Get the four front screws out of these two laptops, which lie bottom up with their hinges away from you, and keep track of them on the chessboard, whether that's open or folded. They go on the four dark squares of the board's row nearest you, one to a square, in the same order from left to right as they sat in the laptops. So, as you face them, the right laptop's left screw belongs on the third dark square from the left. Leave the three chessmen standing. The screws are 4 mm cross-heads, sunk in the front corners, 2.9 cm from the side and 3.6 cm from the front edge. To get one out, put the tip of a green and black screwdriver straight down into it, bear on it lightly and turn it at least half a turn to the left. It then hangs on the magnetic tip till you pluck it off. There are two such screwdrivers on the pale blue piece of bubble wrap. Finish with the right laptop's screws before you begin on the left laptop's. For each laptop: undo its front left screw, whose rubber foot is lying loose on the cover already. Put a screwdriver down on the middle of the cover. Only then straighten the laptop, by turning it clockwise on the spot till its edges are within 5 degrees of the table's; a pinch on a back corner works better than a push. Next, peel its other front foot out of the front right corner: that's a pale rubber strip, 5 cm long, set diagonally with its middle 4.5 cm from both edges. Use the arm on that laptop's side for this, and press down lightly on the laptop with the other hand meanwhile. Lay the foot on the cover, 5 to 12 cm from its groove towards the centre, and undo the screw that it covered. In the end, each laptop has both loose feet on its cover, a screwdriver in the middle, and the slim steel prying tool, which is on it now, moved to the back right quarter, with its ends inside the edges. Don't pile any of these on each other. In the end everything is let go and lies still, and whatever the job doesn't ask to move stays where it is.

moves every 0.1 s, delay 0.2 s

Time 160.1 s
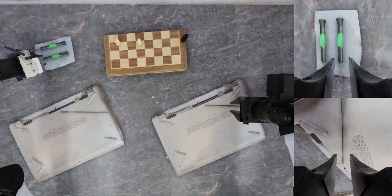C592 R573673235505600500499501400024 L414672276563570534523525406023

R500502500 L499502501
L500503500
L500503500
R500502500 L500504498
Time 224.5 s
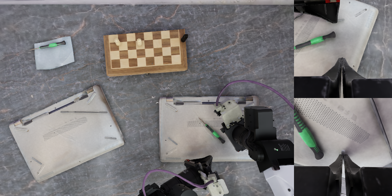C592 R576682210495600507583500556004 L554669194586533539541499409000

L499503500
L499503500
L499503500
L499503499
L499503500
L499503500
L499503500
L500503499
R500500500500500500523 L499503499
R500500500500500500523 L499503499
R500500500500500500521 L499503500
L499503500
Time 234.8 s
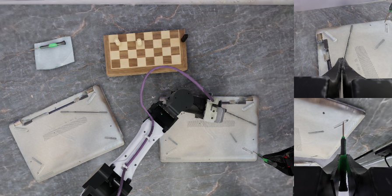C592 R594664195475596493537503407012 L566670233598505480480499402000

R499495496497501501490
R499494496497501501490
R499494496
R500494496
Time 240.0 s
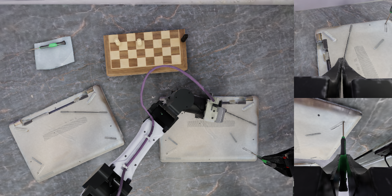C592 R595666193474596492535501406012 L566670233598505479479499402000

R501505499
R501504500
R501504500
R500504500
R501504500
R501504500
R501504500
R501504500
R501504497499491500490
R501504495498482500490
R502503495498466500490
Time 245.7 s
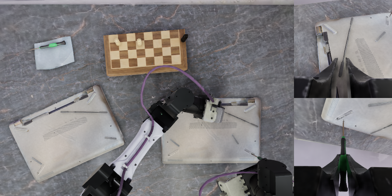C592 R591661194518597513458496591012 L565675232597510479479499402013

R454487522515518552490 L424486475510505532500
R450494525512517556490 L427491467510508532500
R448498527510515558490 L433497458509511531500
R448503529508513559490 L454500459505510523500
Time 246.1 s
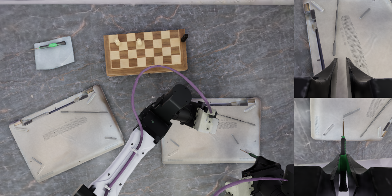C592 R583657198484596524480473594012 L549670227591535478476500403013

R449509528505511560490 L469500464503509516500
R450517523500509561490 L482499473501506509500
R452518521498508561490 L491495479500505505500
R457517517496506557490 L494492483500504503500
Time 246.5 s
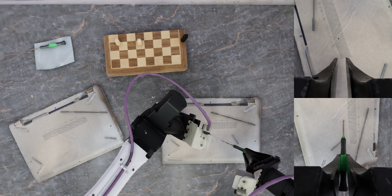C592 R571659204444576534511467594012 L537670220580555476470501404013

R462516513494505553490 L495488487500503501500
R471513507494503541490 L496487489
R478513501494503530490 L498486489
R485505498497501520490 L498487490
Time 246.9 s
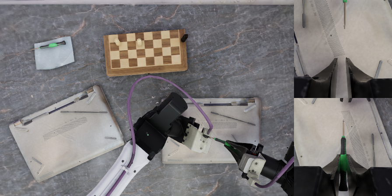C592 R560667208418546534531486594012 L536672218577558474468499405013

R488500497498501514490 L499491492
R491498497499500511490 L499497495
R492498496499500509490 L499503497
R492500495499500508490 L499505498
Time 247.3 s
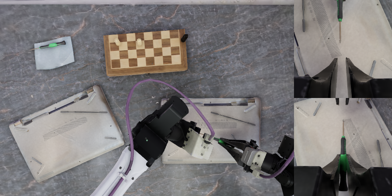C592 R557669209413536534534494594012 L536667216577557474467501406013

R493500495498500508490 L500504499
R494501495498500507490 L500502500
R495501496498500505490
R497500498499500503490
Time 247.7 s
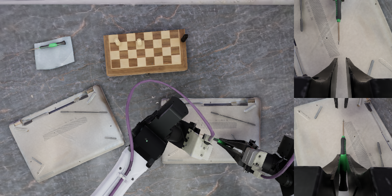C592 R556668209411532534534496594012 L535668216577558473467500406013

R498499499
hold
hold
hold
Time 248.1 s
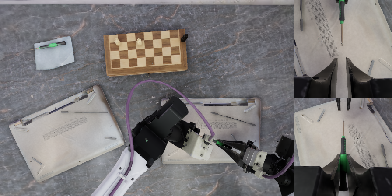C592 R555668208410529533534499594012 L535668216577558473467500406013

hold
L501502501
L500502501
L502502501
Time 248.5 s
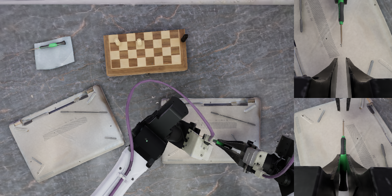C592 R555668208410529533534499594012 L535667215577557472466500406013

L504502501
L509502499
L514502497500499500500
L519502495
L523502494
L521502496
L517502500
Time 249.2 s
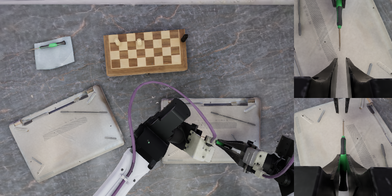C592 R555668208410529533534499594012 L537667214577557471466500406013

L511502503
L510502505
L509502505
L509502505
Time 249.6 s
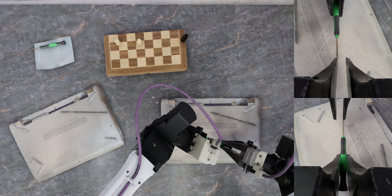C592 R555668208410529533534499594012 L540667212577556470465498406013

L509502505
L509502505
L508502505
L506501504
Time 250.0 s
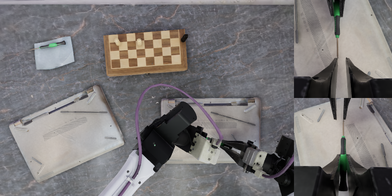C592 R555669208410529533534499594012 L540668212577556471466498406013

L501501503
L498500504
L497500503
L497500502
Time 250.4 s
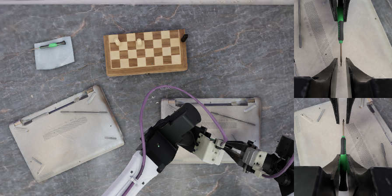C592 R555669208411530533534498594012 L543668212578557472466501406013

L497501501
L497501501
L498501500
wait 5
L499500499499501500495
L499500499500501500495
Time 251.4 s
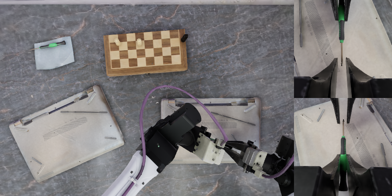C592 R555669208411530533534498594012 L543668213577557473467501406013

L500500499500501500495
L501499499500501499495
L501499500500501499495
hold
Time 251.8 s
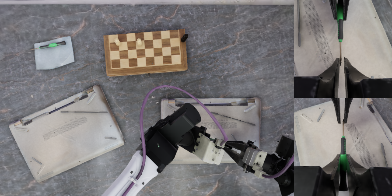C592 R555669208410530533534499594012 L543668212577557473467500406005

hold
hold
hold
L501499499500501499509
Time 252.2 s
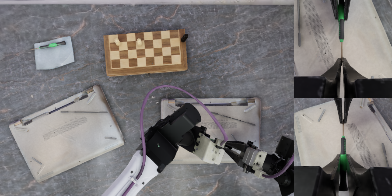C592 R555669208410530533534499594012 L543668212577558472467500406003

hold
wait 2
L498499500
L496499501
L490500504
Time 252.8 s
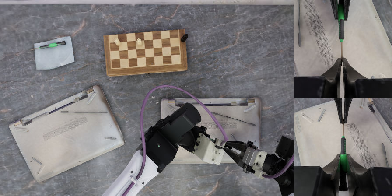C592 R555669208410530533534499594011 L543668212577558472466500406003

L484500507500499500500
L479500520499492502500
R501501500 L474500533499484505500
R503502505500502499490 L469497558499470508500
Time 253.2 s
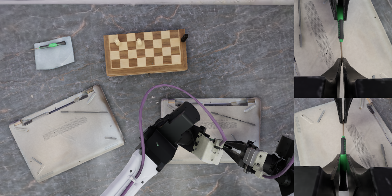C592 R555668208410529533534498594011 L542668213578556471465501406003

R506502509500504498490 L465494582500456511500
R508504516499512497490 L462490603502446510500
R510505522499519496490 L467482607503442507500
R508510520499523496490 L476475601505442502500
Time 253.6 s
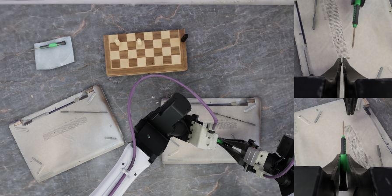C592 R556668211411528536537496593011 L533669228579560490491496401003

R508513521499525496490 L480474598505442499500
R503517515498519497490 L478485594504442497500
R501519509498512498490 L472495593503441496500
R502516506499507498490 L471503582503448495500
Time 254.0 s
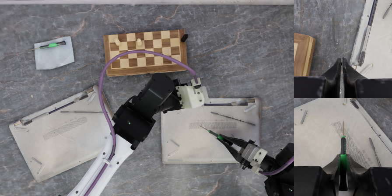C592 R557672213420532551553497585011 L527661254574560530538500407003

R501517502498504498490 L472504571504456495500
R500519498496503499490 L481504549504470495500
R499518497496502499490 L489502533505480496500
R499515497496502499490 L494500521505487497500
